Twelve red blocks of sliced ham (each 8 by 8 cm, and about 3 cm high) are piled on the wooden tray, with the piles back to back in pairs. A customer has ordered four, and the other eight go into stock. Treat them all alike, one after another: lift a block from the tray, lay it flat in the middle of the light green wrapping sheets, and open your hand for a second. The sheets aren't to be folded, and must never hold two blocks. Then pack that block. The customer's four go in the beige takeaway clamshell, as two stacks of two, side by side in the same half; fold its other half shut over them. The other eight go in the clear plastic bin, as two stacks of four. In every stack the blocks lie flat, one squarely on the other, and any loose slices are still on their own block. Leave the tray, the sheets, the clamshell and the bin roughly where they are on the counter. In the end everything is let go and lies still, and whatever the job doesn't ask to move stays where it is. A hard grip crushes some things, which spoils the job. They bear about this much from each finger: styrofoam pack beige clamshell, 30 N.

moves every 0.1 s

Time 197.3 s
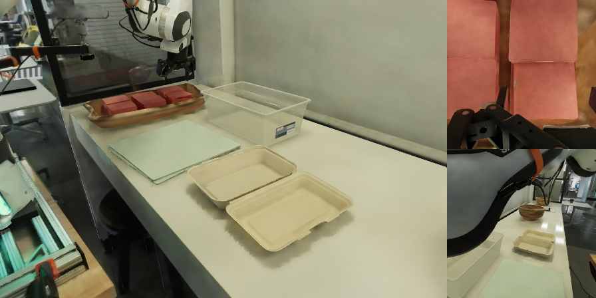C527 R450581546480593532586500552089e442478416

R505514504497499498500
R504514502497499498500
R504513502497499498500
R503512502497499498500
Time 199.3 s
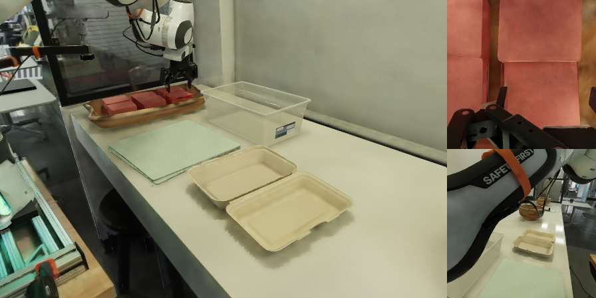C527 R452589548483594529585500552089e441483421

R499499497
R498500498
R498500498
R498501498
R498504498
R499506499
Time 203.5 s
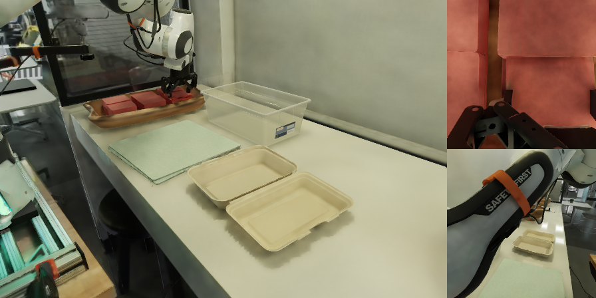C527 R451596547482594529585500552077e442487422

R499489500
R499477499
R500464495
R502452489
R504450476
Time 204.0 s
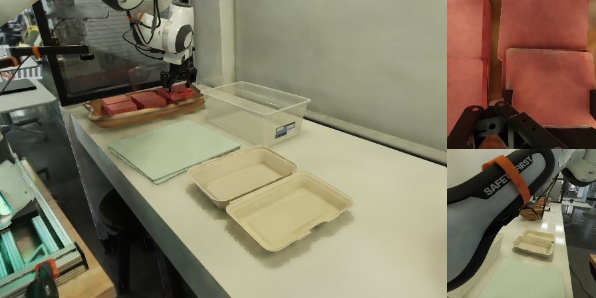C527 R451590548482594530585500553077e442484420

R503453463
R501466449
R499477439
R498487434
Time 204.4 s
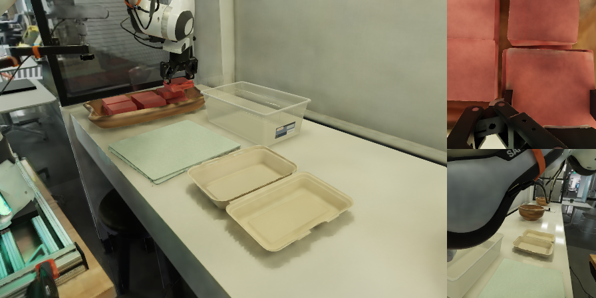C527 R453581539482594529585500553077e444476412

R498493434
R497495436500500500490
R497496437
R497495438501499499490
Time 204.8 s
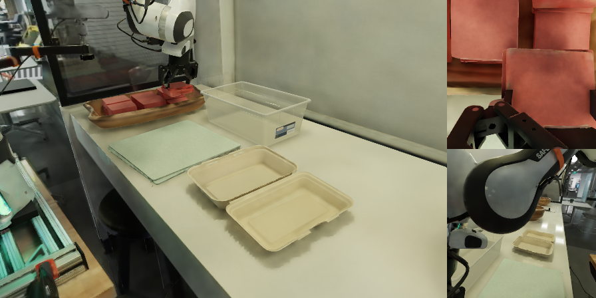C527 R454582523480594528584502554077e446469401

R498495439
R498495439
R498495439501499499490
R498496440
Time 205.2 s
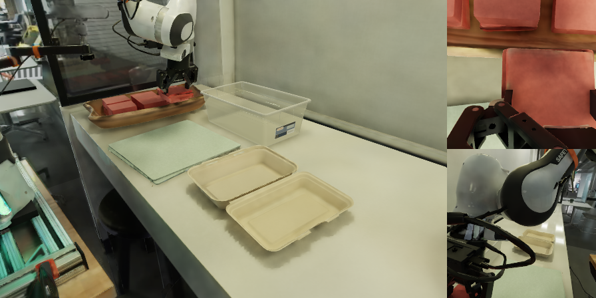C527 R455582508479594528583502556077e446463390

R498496440
R498497440500500498490
R498497441
R498498441500500498490
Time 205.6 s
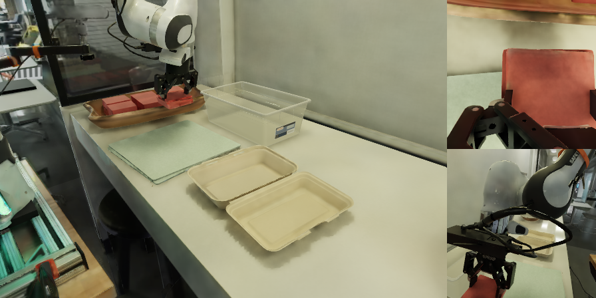C527 R456583495478594528582502557077e445459381

R499498441
R499499442501500498490
R499501442501500498490
R499503442500500498490
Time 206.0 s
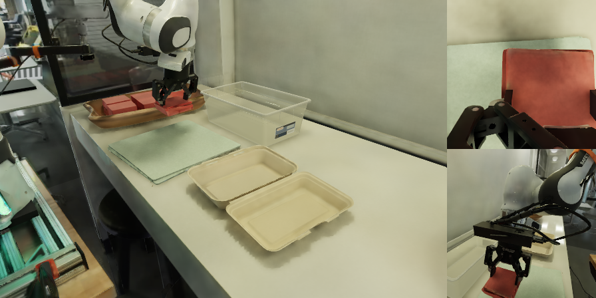C527 R458583479478593528581502559077e443456369

R498504444500500498490
R498511448
R498517451500500497490
R496514465
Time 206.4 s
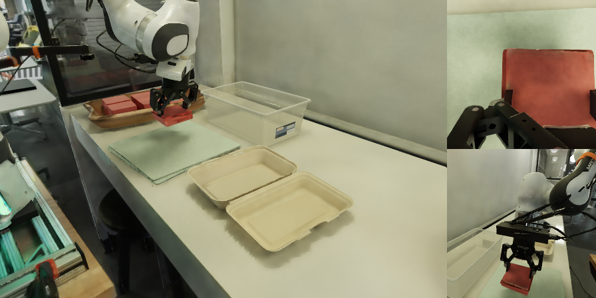C527 R458586465477593528580502560077e441454361

R497520473
R499524479500500497490
R500526482500500497490
R499520488
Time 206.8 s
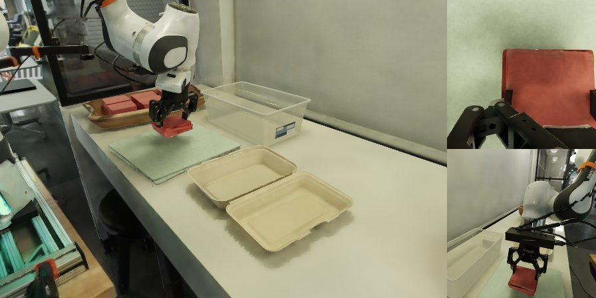C527 R458593459477594527580502561077e441455361

R497518494
R497516497
R497516498
R498515498
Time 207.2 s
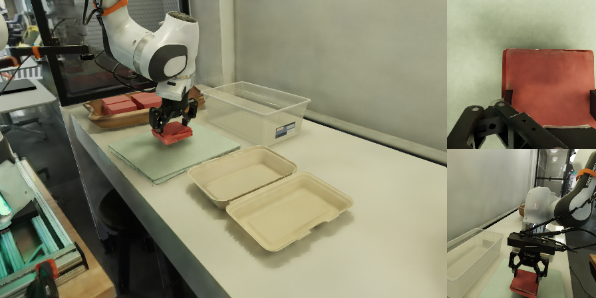C527 R458597458477594526579502561077e443457362

R499513499
R500512500
R501511500
R501511501
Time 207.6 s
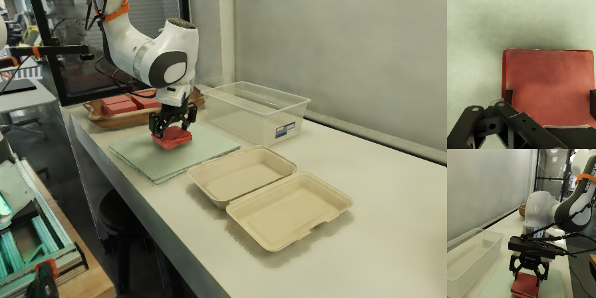C527 R457600457477594526579502562077e445458363

R501509501
R501506501
R501504501
R502502501501502498490
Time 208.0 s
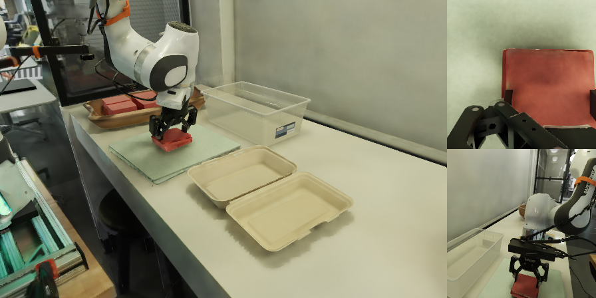C527 R457602458477594527579502562077e446459364

R502501501501502498490
R501501500500502498490
hold
hold
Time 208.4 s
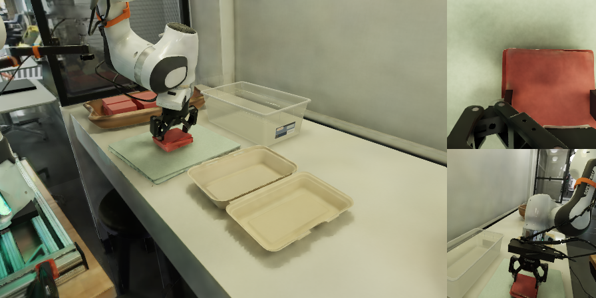C527 R458602458478594527579500561077e446459365

hold
R499499498
R499499497
R499499497
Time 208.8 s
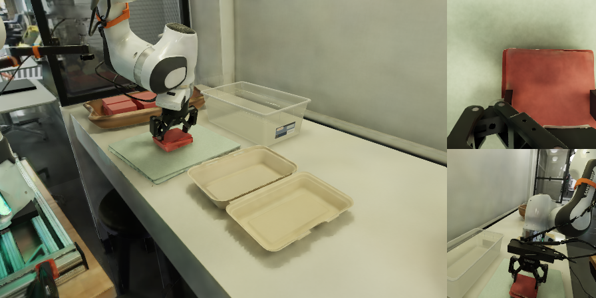C527 R458602458479594528580500560077e446459365

R500499497
R500499497
R501499498
hold
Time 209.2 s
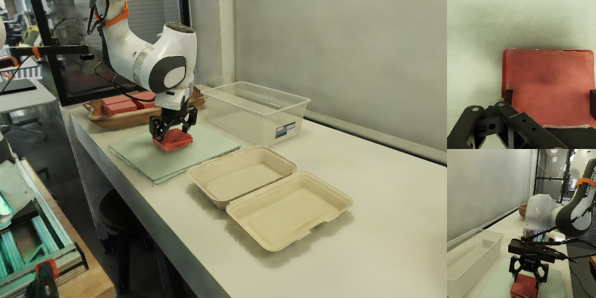C527 R458602458479594527580500560077e445459365

hold
hold
hold
hold
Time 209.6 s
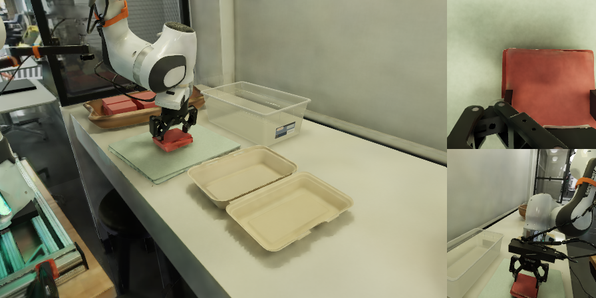C527 R458602457479594527580500560077e445458365

R499500501501500500514
R499499501501500500512
R499500500501500500512
R500500500500500500505
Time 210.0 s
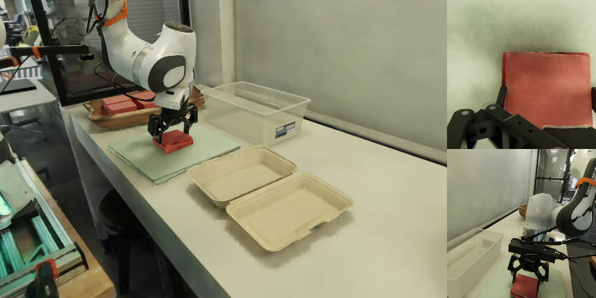C527 R458602458480594528580500560089e445458365

R499501499497500498500
R500501498493500496500
R500502498489500492500
R501501498485500489500
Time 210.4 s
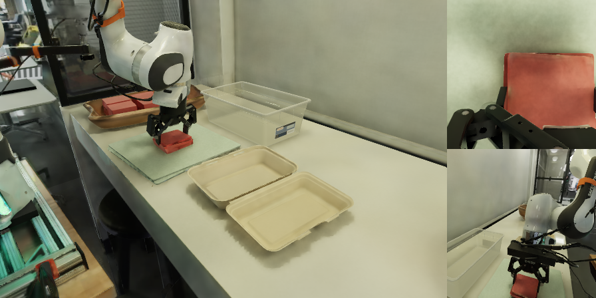C527 R457603458483596522580500560089e443456371

R503500498483500487500
R505499497481500485500
R507499496483500487500
R508500494485500489500
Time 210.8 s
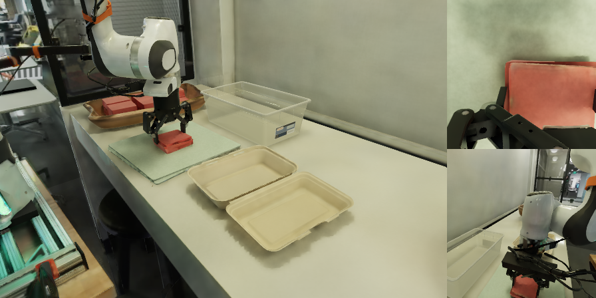C527 R456603459496600508580499560089e435450385

R508503493489500494500
R508506491493500497500
R507508491495500499500
R505509491496500500500
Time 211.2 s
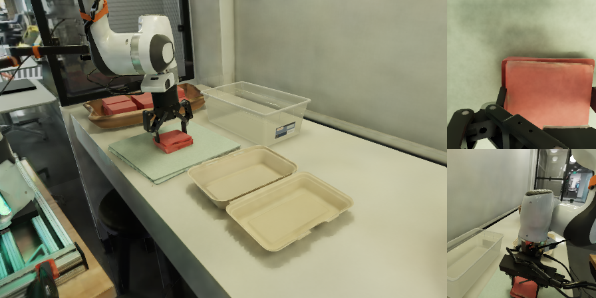C527 R457602458501600503580497560089e432448388

R503508494496499501460
R502508496496499501460
R501507496496499501460
R501507496497499501460
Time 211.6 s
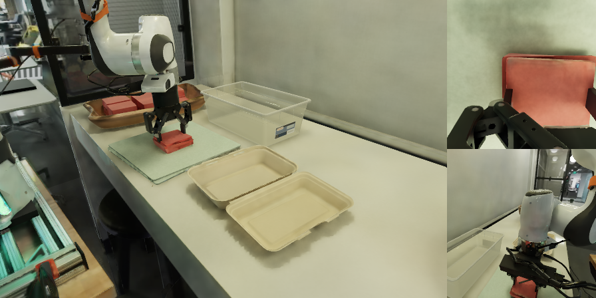C527 R458602458501600503580498560077e432448389

R501508496497499501460
R501508496497499501460
R501496496497500502490
R501485496
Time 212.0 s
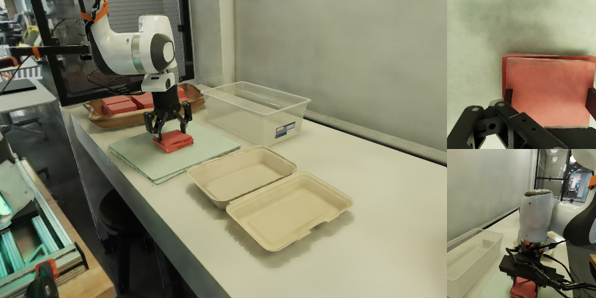C527 R458602458501600501580498560077e431448388

R501462497
R502441497
R505434498
R506437496
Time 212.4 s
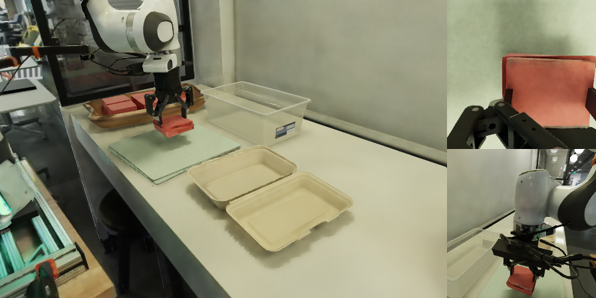C527 R459591461499600502581500559077e426443384

R510449499498497498490
R514458505498498499490
R521471515
R528479525
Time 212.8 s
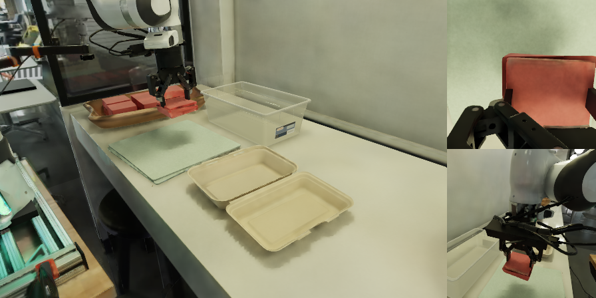C527 R464576463503600499581498559077e416438384

R531485532501498503490
R533493538501498504490
R534499541501498504490
R534503542501499505490
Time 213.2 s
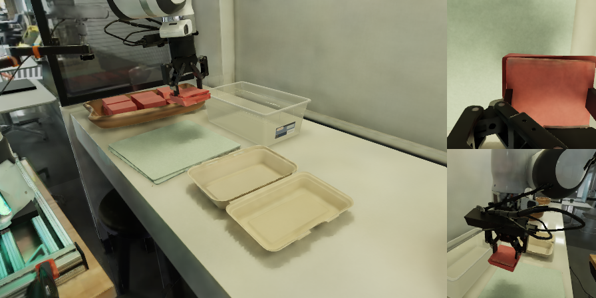C527 R474572472504600500580497561077e422441385

R535505543501500505490
R536505543500501504490
R537504543500501504490
R537504543500500504490
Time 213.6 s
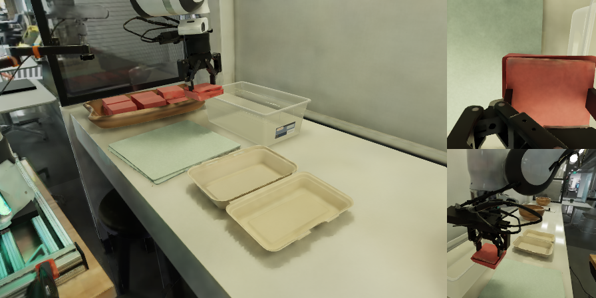C527 R483571483503600500580498561077e432449390

R537503543500500504490
R538503542500500503490
R538503542500500503490
R538504540501500503490
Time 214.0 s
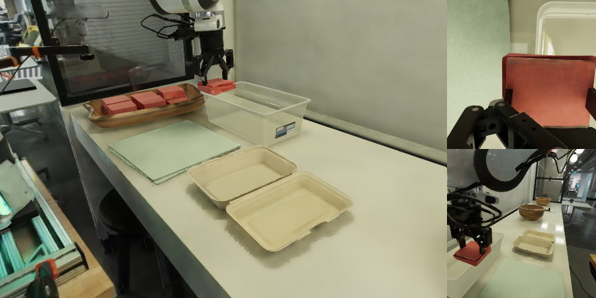C527 R493571494503600500580498560077e439458396

R535504537501500503490
R530505529500499503490
R526505524500499503490
R522504520500498503490
